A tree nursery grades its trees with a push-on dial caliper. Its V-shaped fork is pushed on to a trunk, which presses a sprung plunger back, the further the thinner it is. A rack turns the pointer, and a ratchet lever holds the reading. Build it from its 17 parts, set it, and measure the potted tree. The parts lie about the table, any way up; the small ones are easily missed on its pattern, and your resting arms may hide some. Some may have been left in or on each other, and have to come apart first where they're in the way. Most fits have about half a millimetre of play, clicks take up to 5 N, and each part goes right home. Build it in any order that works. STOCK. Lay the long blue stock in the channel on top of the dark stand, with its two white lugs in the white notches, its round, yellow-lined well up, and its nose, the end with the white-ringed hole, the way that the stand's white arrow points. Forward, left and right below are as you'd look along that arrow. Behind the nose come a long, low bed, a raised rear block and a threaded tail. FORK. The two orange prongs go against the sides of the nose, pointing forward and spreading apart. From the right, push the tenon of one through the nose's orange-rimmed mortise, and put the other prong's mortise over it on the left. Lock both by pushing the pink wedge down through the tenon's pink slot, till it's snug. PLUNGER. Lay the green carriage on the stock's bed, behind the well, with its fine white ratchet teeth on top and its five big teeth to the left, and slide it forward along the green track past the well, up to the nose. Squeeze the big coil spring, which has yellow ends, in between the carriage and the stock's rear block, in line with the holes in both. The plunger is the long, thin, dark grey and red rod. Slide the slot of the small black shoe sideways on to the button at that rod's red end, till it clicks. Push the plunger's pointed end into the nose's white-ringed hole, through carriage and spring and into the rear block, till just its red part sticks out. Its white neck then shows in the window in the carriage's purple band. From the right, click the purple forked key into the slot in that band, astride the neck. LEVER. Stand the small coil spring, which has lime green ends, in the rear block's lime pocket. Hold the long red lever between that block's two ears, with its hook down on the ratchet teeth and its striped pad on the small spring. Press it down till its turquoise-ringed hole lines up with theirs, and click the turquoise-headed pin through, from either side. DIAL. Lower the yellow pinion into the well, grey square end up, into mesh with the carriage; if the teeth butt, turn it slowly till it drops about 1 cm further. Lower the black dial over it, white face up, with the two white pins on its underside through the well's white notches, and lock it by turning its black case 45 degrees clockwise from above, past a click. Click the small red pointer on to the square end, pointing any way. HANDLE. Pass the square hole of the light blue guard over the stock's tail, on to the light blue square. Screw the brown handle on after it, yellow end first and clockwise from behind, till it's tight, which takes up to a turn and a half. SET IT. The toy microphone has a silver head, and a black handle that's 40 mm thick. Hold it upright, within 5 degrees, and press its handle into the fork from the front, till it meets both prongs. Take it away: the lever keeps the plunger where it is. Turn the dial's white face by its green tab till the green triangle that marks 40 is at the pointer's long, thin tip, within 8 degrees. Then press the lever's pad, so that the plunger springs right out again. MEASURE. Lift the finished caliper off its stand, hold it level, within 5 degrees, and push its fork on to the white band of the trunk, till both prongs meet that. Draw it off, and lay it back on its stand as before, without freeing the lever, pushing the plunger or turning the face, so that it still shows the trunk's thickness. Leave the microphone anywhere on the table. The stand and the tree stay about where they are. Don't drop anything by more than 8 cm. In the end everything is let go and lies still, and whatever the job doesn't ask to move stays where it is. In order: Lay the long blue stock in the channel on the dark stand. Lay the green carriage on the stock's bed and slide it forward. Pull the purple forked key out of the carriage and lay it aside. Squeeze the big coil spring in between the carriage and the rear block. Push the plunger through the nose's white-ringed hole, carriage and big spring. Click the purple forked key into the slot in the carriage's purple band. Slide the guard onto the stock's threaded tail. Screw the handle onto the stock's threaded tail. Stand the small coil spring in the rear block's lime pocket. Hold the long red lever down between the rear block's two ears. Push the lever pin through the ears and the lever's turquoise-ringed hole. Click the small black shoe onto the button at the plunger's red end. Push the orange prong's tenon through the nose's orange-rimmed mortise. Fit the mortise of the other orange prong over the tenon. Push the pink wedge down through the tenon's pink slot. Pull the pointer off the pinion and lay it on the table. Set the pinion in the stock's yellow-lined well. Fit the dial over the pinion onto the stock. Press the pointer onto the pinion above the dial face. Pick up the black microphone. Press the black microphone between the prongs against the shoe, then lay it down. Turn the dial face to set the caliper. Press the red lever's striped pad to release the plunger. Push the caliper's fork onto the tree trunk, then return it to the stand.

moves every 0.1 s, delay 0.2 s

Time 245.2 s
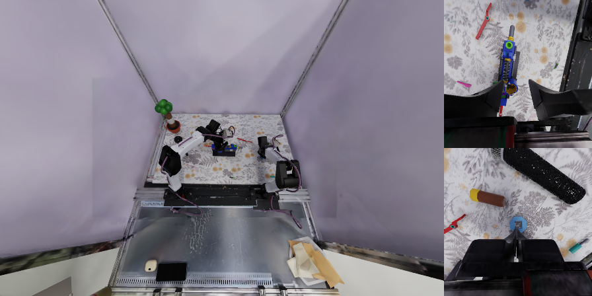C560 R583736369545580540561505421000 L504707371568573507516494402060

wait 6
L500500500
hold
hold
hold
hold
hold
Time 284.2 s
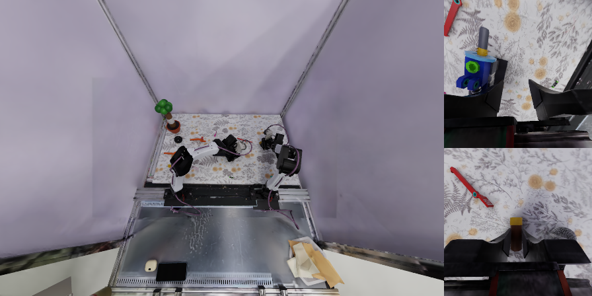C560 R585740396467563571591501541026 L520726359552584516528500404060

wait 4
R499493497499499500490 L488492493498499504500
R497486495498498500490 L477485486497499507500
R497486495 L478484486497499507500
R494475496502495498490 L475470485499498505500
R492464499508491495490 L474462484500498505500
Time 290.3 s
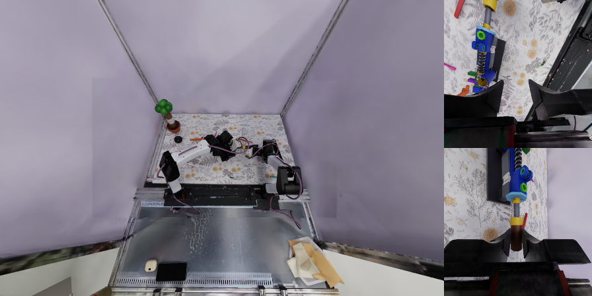C560 R546722376424545547503430571026 L508706351546587517531502405060

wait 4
R498499501
R497498502500501500490
R494498502
R492499502
R491499502
R492499502
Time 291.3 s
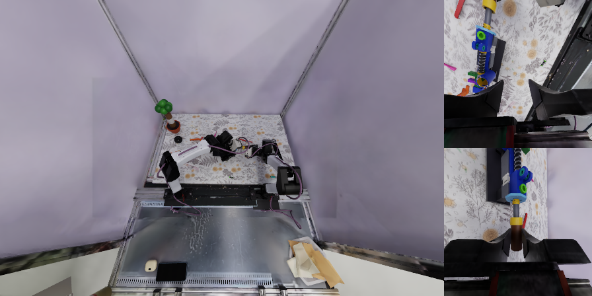C560 R545722376425545547503430572026 L508706351546587517531502405060

R493500501
R493502499499500500490
R494502499
R496502499
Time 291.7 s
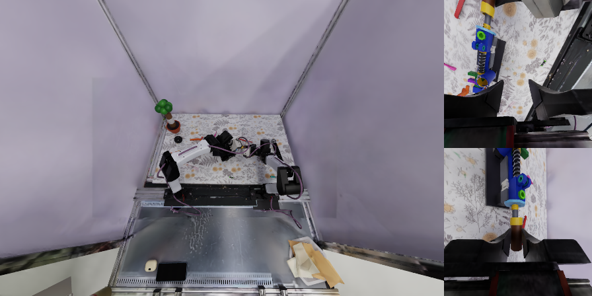C560 R542722377425545548503430571026 L508706351546587517531502405060

R499502500
R500502500
R500502500
R500502500
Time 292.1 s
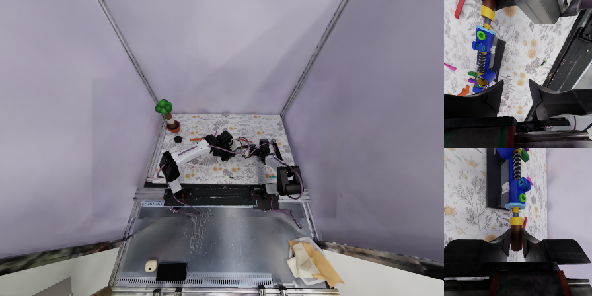C560 R541722377424545547503430572026 L508706351546587517531502405060

R500502500
R500502499
R500502499
R500502499
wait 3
R499500501502499500490
R498499501503499500490
R496500501
R496500500
R496500501
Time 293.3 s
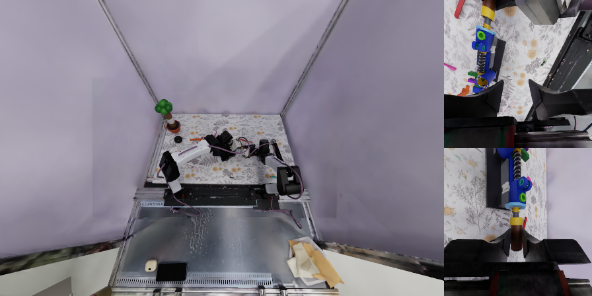C560 R541722376424545548503430571026 L508706351546587517531502405060

R497500502
R496500501
R496500501
R496500501
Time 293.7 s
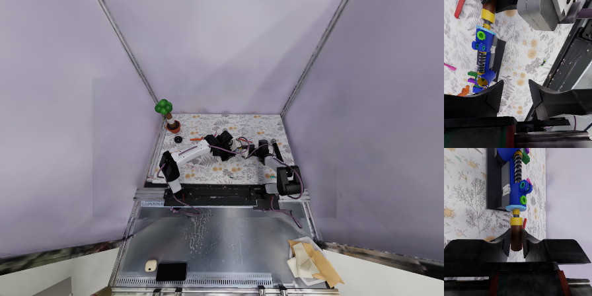C560 R539722376424545548502428570026 L508706351546587517531502405060

R497500501
R498500500
hold
hold
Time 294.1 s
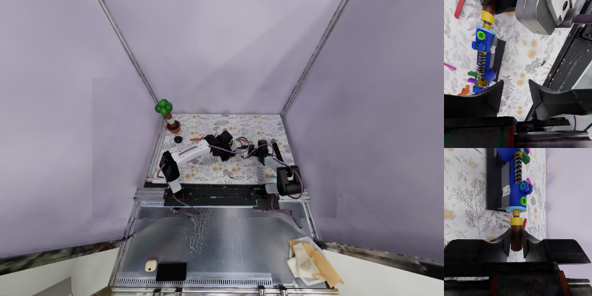C560 R539722376425545548502428570026 L508706351546587517531502405060

R498500501
R497500501
R496500501
R495499500
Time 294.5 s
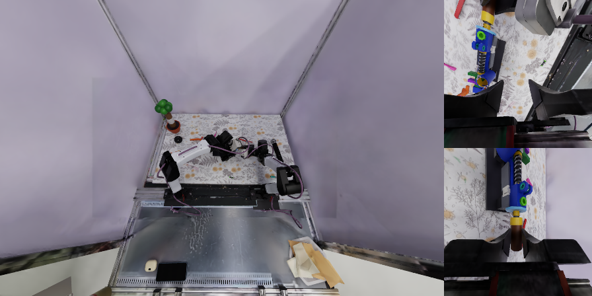C560 R539722377425545548502428570026 L508706351546587517531502405060

R496500500
R497500501
R498500501
R498500501
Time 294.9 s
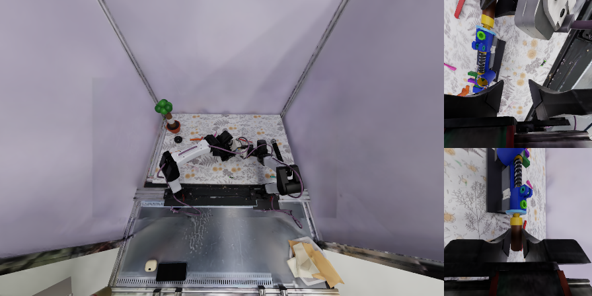C560 R537722377424544548502428570026 L508706351546587517531502405060

hold
hold
hold
hold
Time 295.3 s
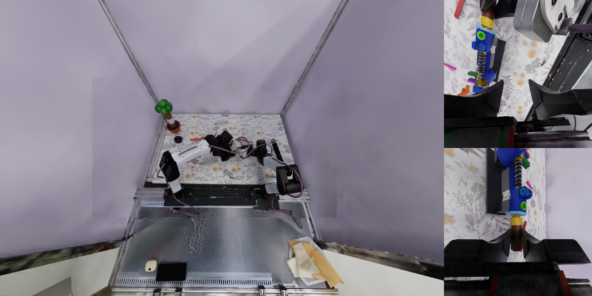C560 R536722377424544548502428570026 L508706351546587517531502405060

R501504498494501500490
R501507494489501500490
R501510491483500500490
R501514488479500500490
R500513487474500500490
R500511486470500500490
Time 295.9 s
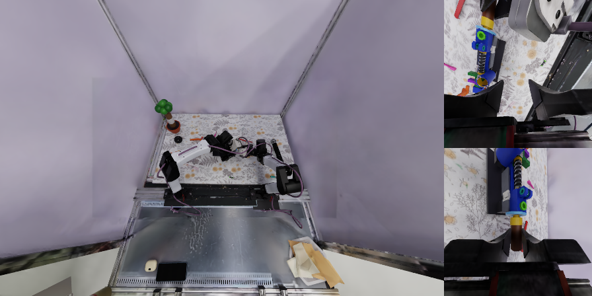C560 R536722377424546546503432573026 L508706351546587517531502405060

R500510486466500501490
R500509485465499501490
R500508485465499502490
R500507485466499502490
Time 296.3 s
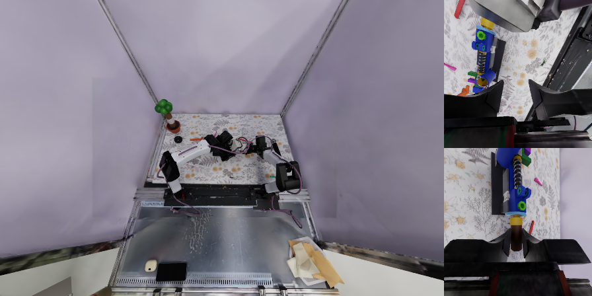C560 R536722377424555536503448586026 L508706351546587517531502405060

R500506484466499502490
R500504484466499501490
R500503484466500502490
R501502484466500502490
